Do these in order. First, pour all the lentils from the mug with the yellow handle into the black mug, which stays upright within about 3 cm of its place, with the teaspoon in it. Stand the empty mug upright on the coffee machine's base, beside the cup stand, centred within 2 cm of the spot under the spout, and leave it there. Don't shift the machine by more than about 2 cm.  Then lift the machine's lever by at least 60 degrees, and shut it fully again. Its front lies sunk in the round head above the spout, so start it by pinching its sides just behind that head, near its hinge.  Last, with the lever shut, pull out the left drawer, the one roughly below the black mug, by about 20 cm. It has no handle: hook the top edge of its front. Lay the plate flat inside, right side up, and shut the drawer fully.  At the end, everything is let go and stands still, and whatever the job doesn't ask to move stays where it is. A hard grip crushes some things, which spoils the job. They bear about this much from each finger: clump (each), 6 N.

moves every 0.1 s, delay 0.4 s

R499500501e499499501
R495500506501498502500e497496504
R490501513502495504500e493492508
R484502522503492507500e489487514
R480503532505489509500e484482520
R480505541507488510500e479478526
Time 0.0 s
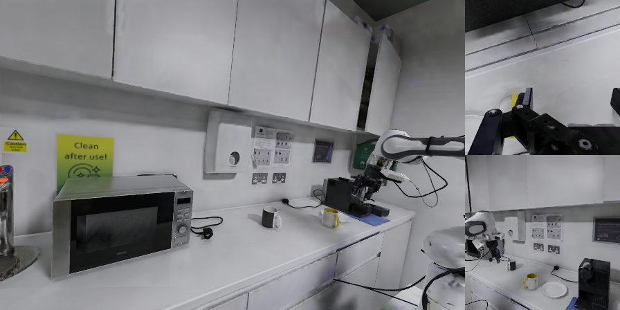C505 R661560472480597515405485471088e714506350

R482506550508488511500e475475532
R486507558510489511500e473474537
R491508565513490510500e472473542
R498510571515491509500e472474547
R506512574516493507500e472476551
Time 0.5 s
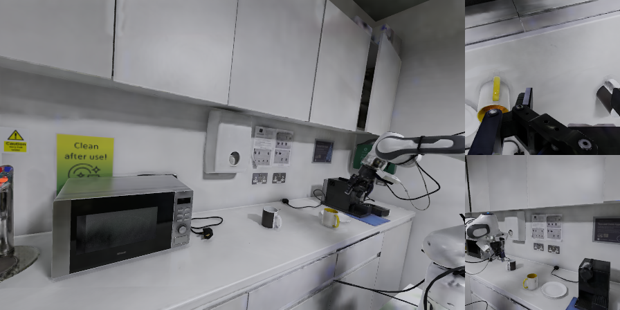C505 R653561481467593518412477459088e710501355

R514516576517496504500e473478554
R523520576517498501500e475481556
R531524572517500498500e477484557
R537527567515501496500e479487555
R542529560514502494500e482491553
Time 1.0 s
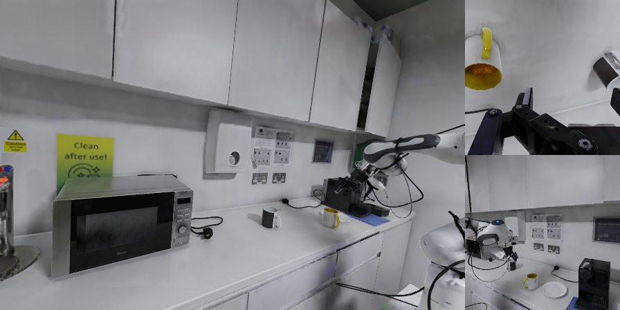C505 R652566504454583531419475446088e702494369

R543528553512503492500e484494549
R542526545511503492500e487496544
R537523536509503492500e490498538
R530517528507503493500e492499530
R521510521505502494500e494500522
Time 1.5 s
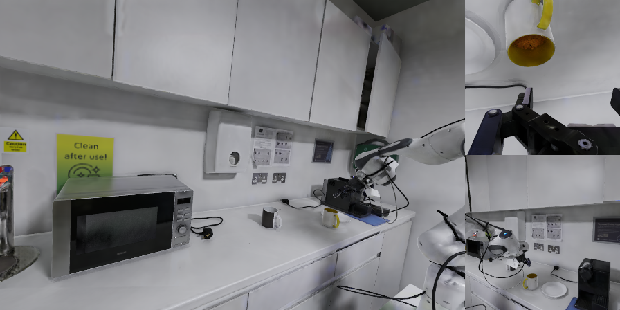C505 R666578526458578547417488445088e696489385

R512503516504501496500e496500514
R506498512503500498500
R503495509503500499500
R503494508
R503495508
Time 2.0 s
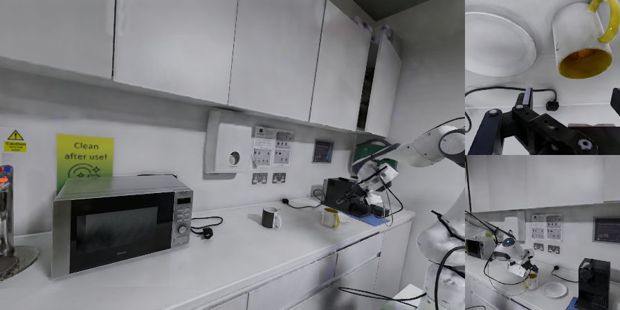C505 R677586533466578553414498448088e693488395

R502495507
R502496506
R501498505
R501500503
hold
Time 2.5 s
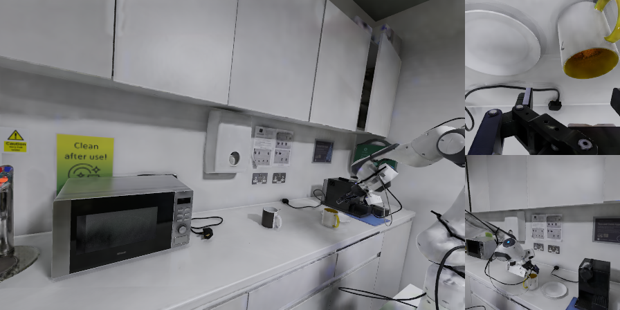C505 R677585535467577555414499448088e693488397

hold
hold
hold
hold
R496508503500500500460
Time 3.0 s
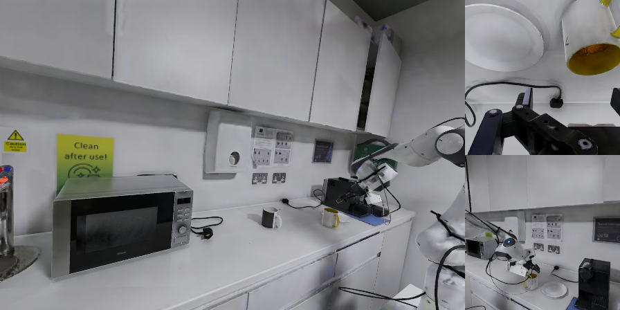C505 R678585536467576555414500448088e693488397

R492517506500499500460
R489528510500499500460
R487533512499499500462
R487533513499500499472
R491523511500500499482
R493518510500500499493
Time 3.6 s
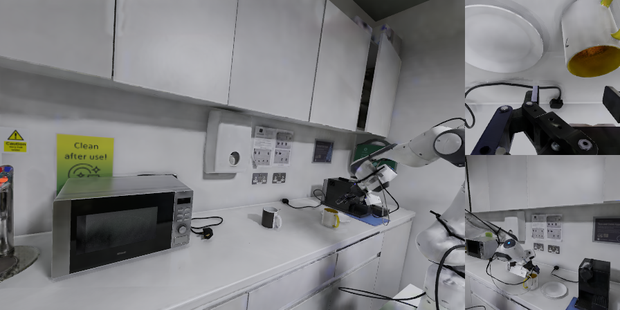C505 R677588537466576556415500448064e692488400

R495514508
R496510506
R496510505
R496509505
R496509504
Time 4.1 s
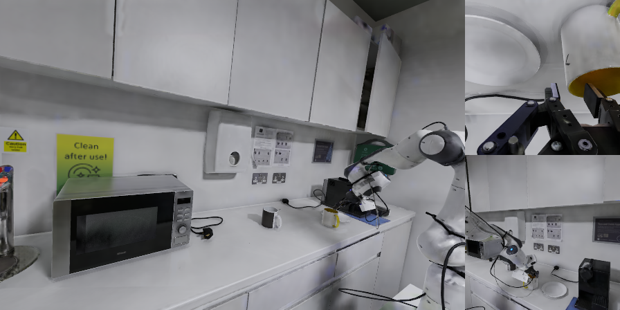C505 R674598540466577555415500448035e690489409

R496509504
R496506503
R496506503
R496506503
R497505503
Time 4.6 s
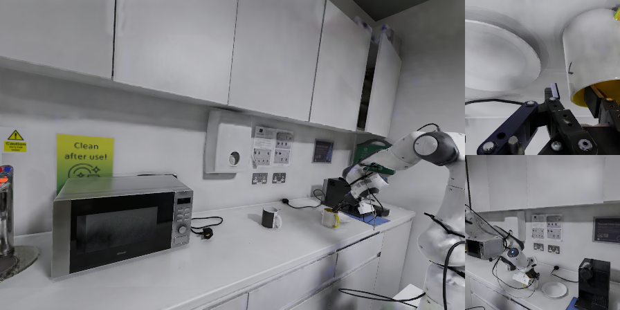C505 R673602541466577555415499448036e689490413

R497503502
R498501502
R498499501
R497499501
R497499501
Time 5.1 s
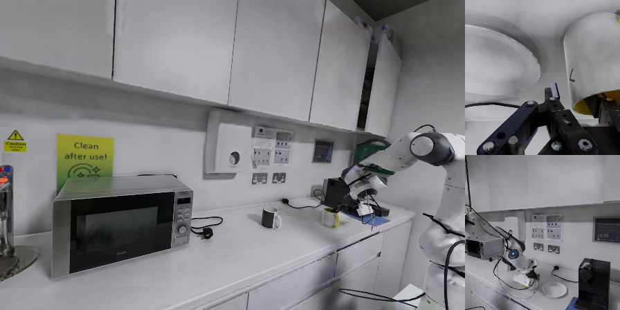C505 R673604541466577555415499448036e688491415

R498499501
hold
hold
hold
hold
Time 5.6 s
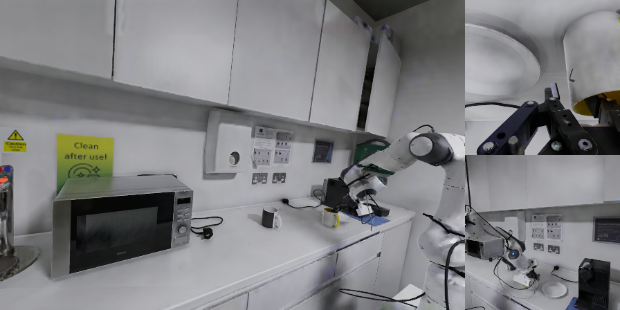C505 R672604542467577555415500448036e688491416

hold
hold
hold
R499500499500500500463
R500500499500500500463
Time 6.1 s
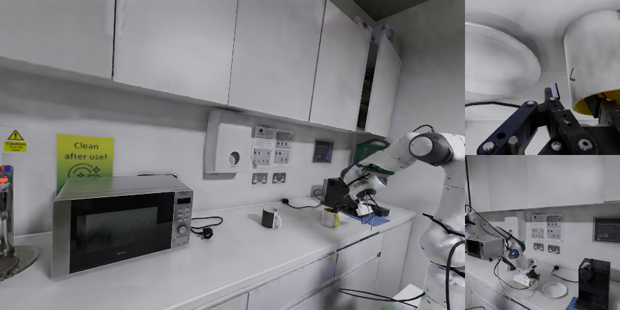C505 R672604542467577555415500448036e688491416

R500500499500500500467
R500500499500500500477
R500500499500500500487
R501500499500500500490
R501500499500500500490
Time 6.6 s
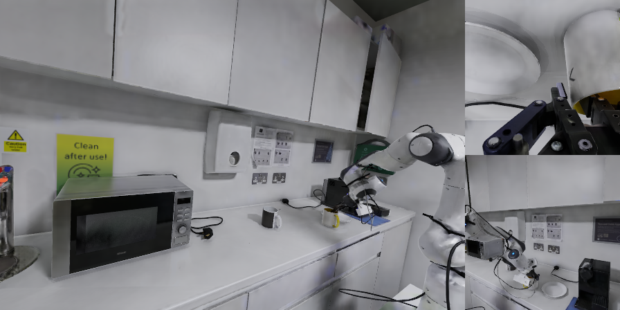C505 R672604542467577555415500448017e688491416

R501500499500500500490
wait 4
R501498499
R501495499
R501488499
R501481499
R499471499
R496462499500500501490
R483458498501496501490
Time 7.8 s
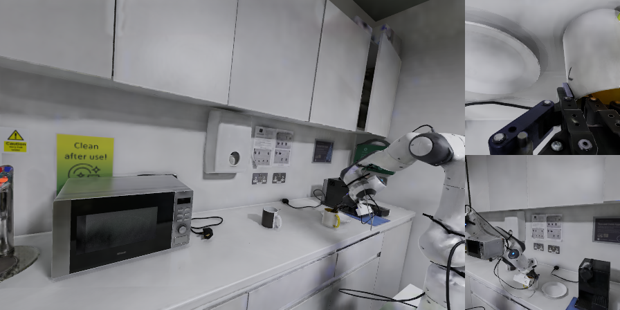C505 R672604542467577555415501448009e688491416

R472457497502493500490
R459464495501489499490
R449471495501486498490
R446477496501486498490
R445479498501485497490
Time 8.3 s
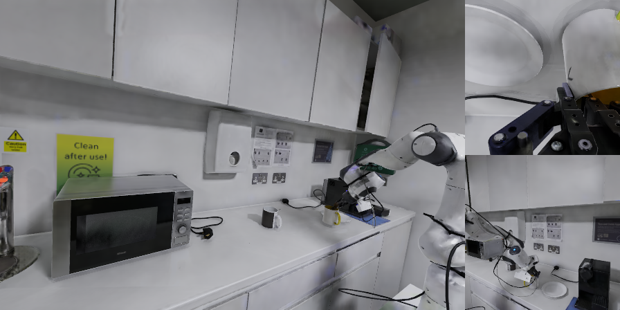C505 R672599543468578554416504445009e688490414

R445480500501485497490
R445480503500485497490
R459483504500489498490
R459484506500489498490
R456486506500488497490
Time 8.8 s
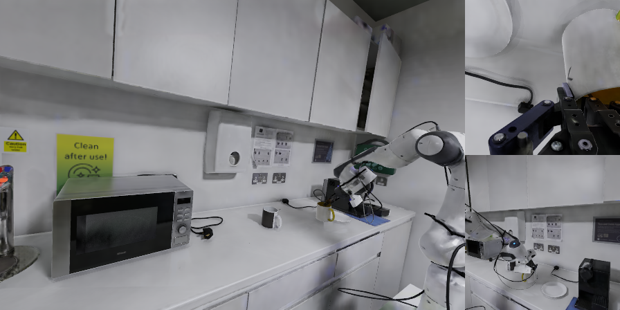C505 R654593541463579549430511430009e687490411

R449485506500486496490
R458486506500490498490
R456486506499490498490
R455486506499488497490
R450485507500486496490
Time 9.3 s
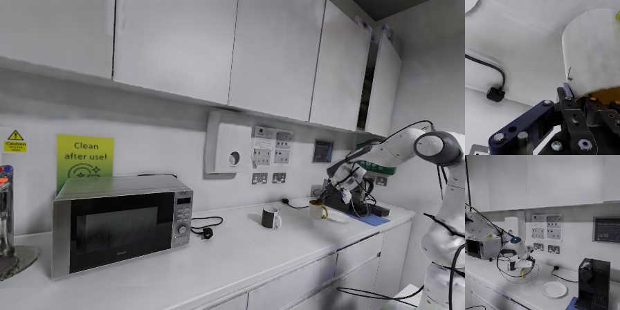C505 R639591541460581544444516419009e685490413

R459486507500490497490
R457486506500490497490
R455487506499488496490
R449485505499486495490
R459486506499490496490
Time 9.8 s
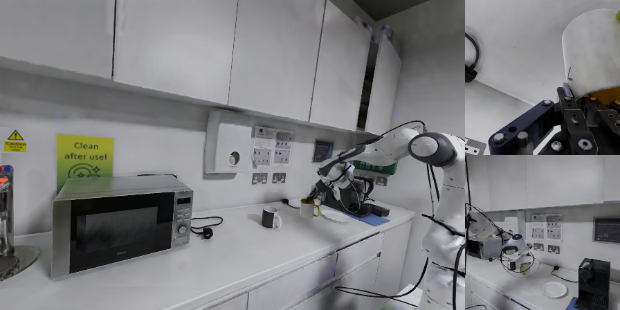C505 R624590542458582538459521411009e682492417

R457486507499490496490
R456487506500489495490
R453486506500488495490
R460487506499491496490
R463487506499492497490
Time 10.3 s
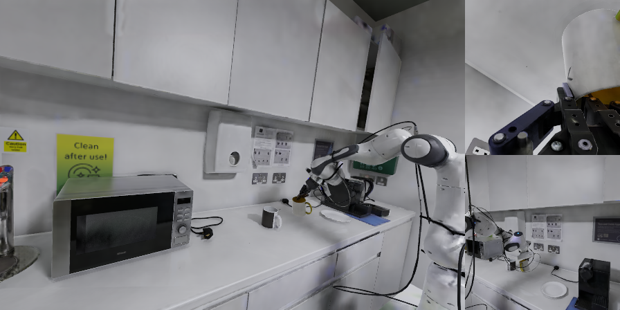C505 R610589542458584533475524406009e678494421

R469487506499493497490
R472487505499494497490
R475488505499494497490
R478488504499495497490
R481488504499496497490
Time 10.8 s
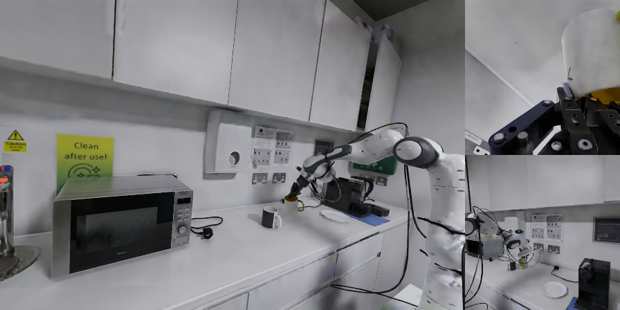C505 R597588543458586528490526404009e674496426

R483488504499497498490
R485488503499498498490
R485488503499498498490
R486488502499498498490
R488489502
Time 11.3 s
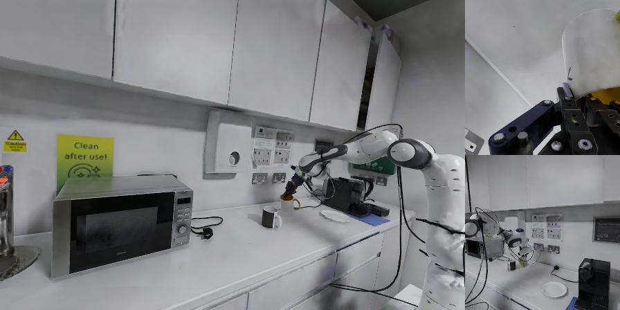C505 R590587543458587525498526404009e672498429

R491489502
R494489502
R495489501
R496489501
R496490501
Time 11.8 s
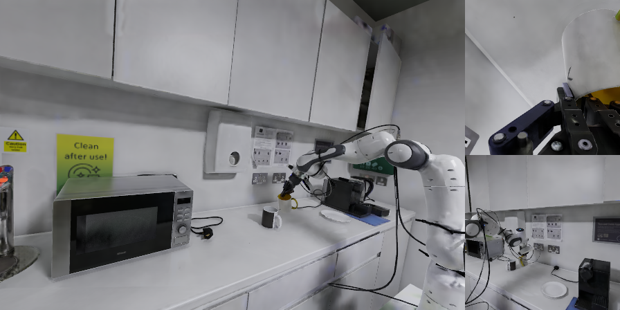C505 R587587544458588524501527404009e670499430

R497493501
R499497500
hold
R501502500
R501502500
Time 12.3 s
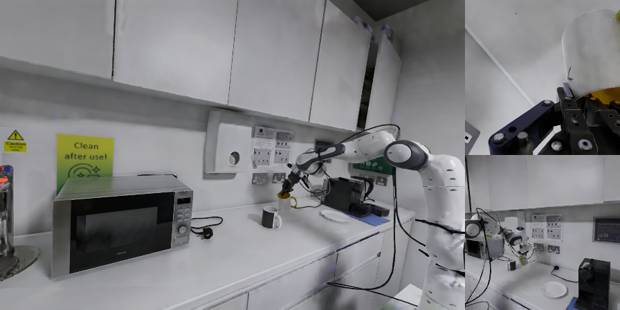C505 R585584544459588523501526403009e670500431

hold
hold
hold
hold
R500498499502499498490
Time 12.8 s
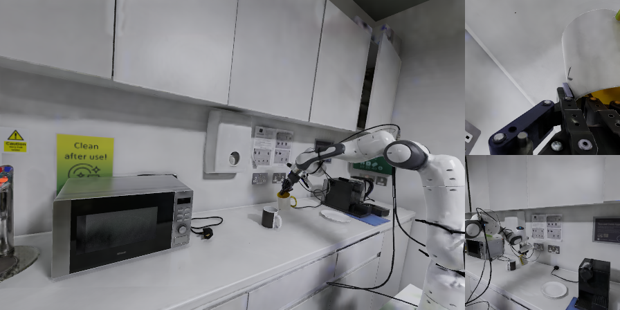C505 R585584544459588523501525403009e670500431

R498497498504499497490
R495495494507500493490
R491492491511501490490
R486488487515501487490
R485484484518501485490
R486484481519500483490
R488485480519500483490
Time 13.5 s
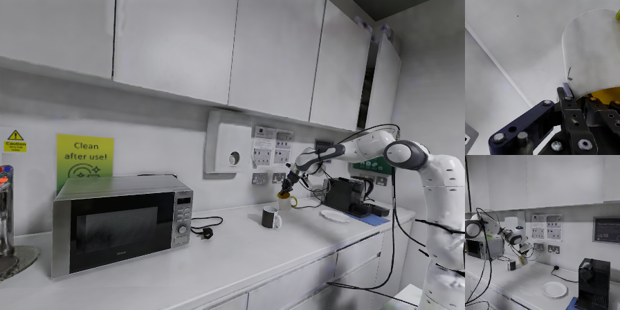C505 R585584544464590525503528404009e669500430

R491488480519500483490
R493491480519500483490
R495494480518500482490
R495495479518499481490
R495496480517499481490
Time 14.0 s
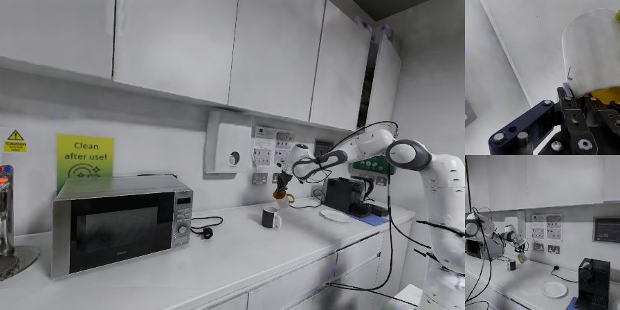C505 R578580540485588546511547413009e665499426

R493496482517499481490
R492498484517499481491
R490500486516499481490
R489502489516499482491
R488503491515499483490
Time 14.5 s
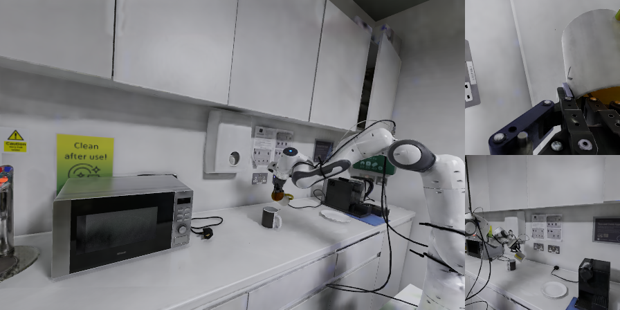C505 R574578534506574567526564428009e660499421

R488504492514499484491
R489503493513499484491
R491503494512499485491
R492502495510499487491
R493502495509499488491
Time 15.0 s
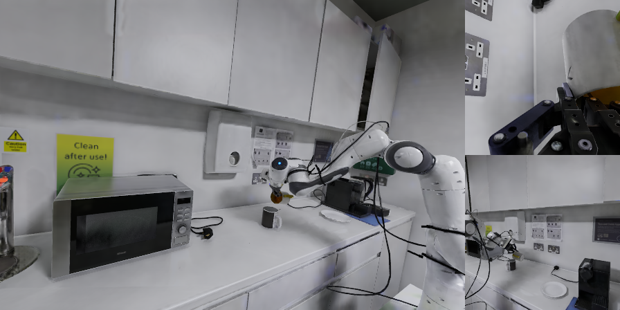C505 R571578529519558579538570440009e654501418

R494501496508499489491
R495500496507499489491
R496500496507499490491
R496500496506499490491
R497500496505499491491
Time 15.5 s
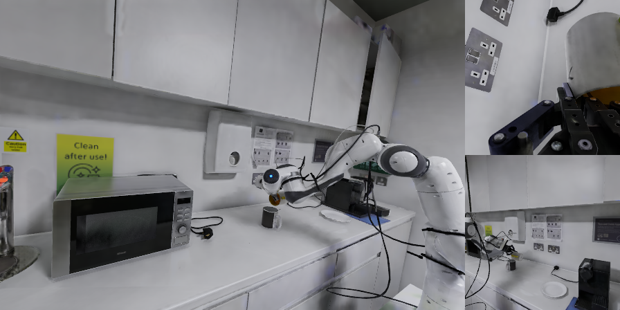C505 R568579527526544586547572449009e648505417

R497500496504499492491
R498500496504499492491
R498499496504499492491
R498500496505499492491
R498500496505499491491
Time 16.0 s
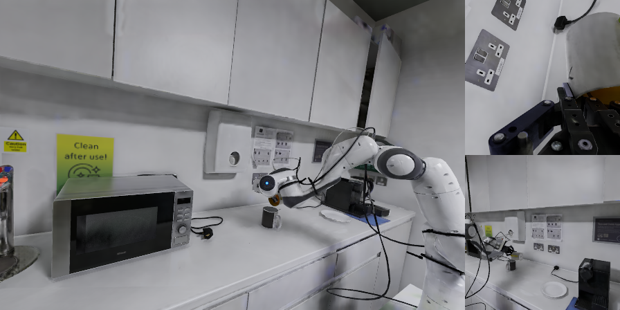C505 R567580526529537589552572454009e645507417

R498500495505499491491
R497500495504499491491
R497500495504499492491
R497500496504499492491
R498500496504499492491
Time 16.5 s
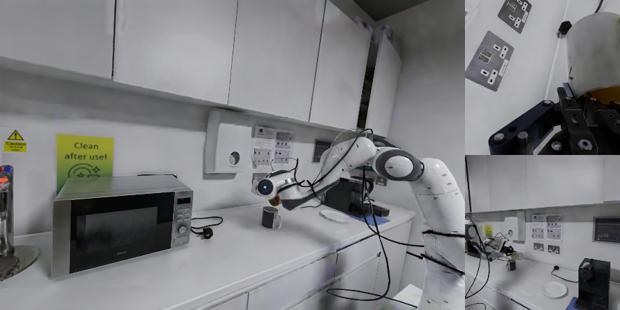C505 R566580526530531590555571457009e643509416

R498500496504499492491
R498500495504499491491
R498501495504499491491
R498501495504499491491
R498502495504499491491
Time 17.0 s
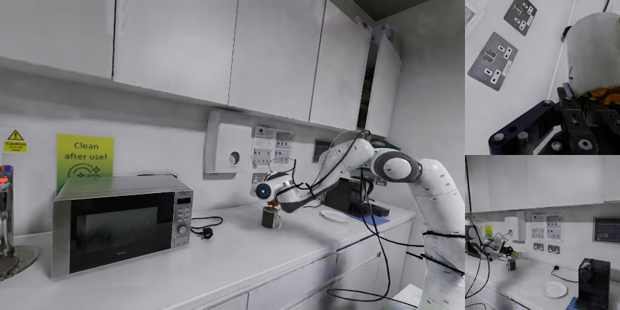C505 R565579526531527591558571460009e641510416

R498502495504499491491
R498502495505500491491
R498502495505500491491
R497502494505500491491
R496502493506499490491
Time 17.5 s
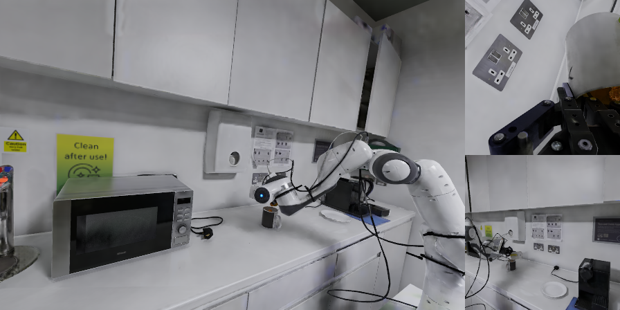C505 R565579525532521592562570463009e639511416

R496502493506499489491
R495502492507500488491
R495503492507500488491
R495503492508500488491
R495503493507500488491
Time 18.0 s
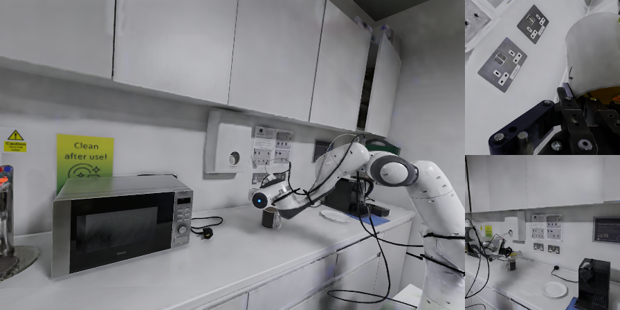C505 R564579524533514593565568467009e637513415

R496502494505500489491
R497502495503500491491
R499501496502500492491
R500500497501500494491
R501500497500500494491
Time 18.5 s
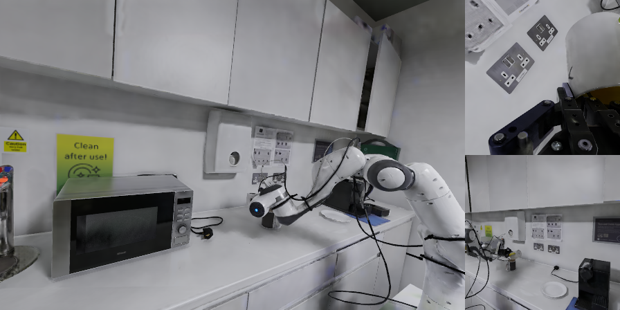C505 R562579522534503594571565473009e633517414

R503495498496500498491
R506490500493500502491
R512482504488500507491
R517478506482499512491
R522477510478499516491
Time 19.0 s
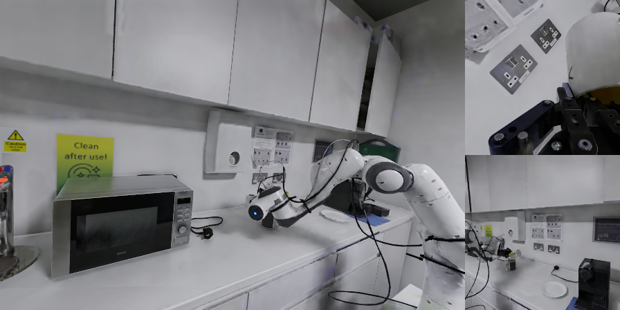C505 R561578522534500594572564474009e632518413

R527478512476498518491
R531484511475497519491
R533490509475496519491
R532494507476496519491
R531495506476496519491
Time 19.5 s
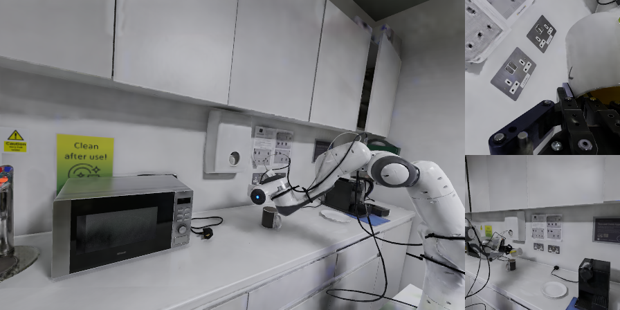C505 R565569527534517592561571464009e639511414

R529494504477496520491
R527493504477496520491
R519495498483495515491
R516495498485495514491
R513497496486495513491
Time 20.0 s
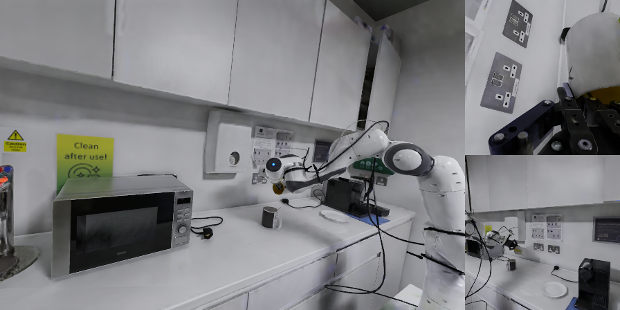C505 R575563536526548584543572446009e654501416

R512498497486496513491
R509498496489496510491
R508497496491496510491
R506498495491496509491
R505498494492496509491
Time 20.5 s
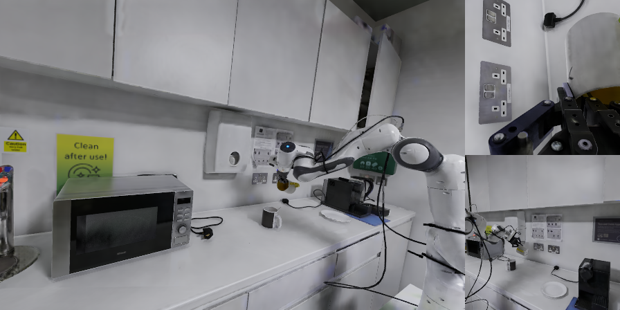C505 R583560540516565574531568433009e662497417

R506496495492496509491
R505496495493496508491
R505495496494496508491
R505495496494496509491
R503496495495496507491
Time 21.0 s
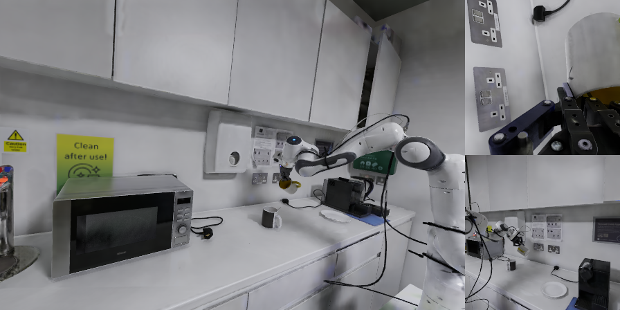C505 R586559542511573568526564428009e665496418

R501497494497496506491
R499498493498496505491
R498499492498496504491
R499499492498496504491
R499499492498496504491
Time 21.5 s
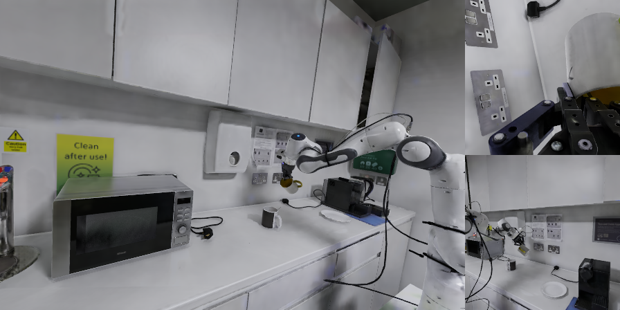C505 R588558543507577564523561424009e667495418

R500499493499497503491
R501499495
R501499496
R500500498
hold
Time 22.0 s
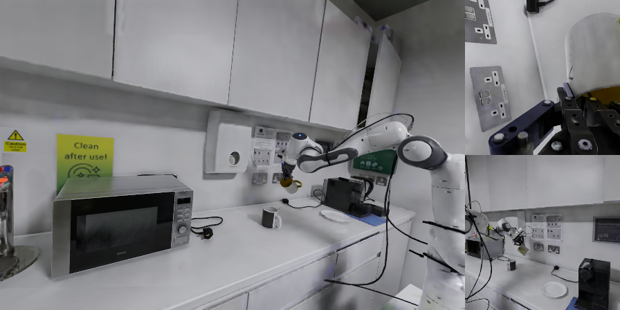C505 R587558542503577563523561424009e668495417

hold
R498501501
R498500502
R499500502
R499500502
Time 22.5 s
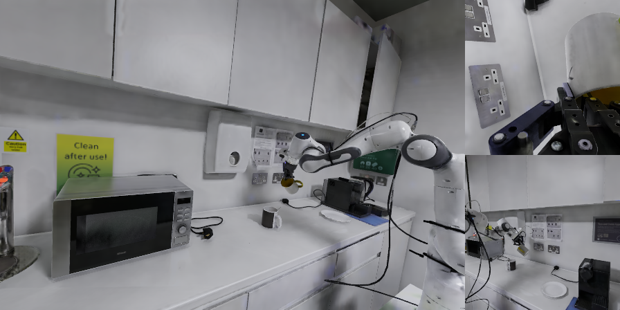C505 R588558541501578563523561424009e670494416

R499500502
R499500502
R499500502
R502501504499501501491e499501502
R511505510497504502491e500501504
R525511519495507504491e501502508
R542517529492511507491e503503511
R559522538490515510491e505503515
R574526544489518513491e508504518
R588529548489522515491e511504520
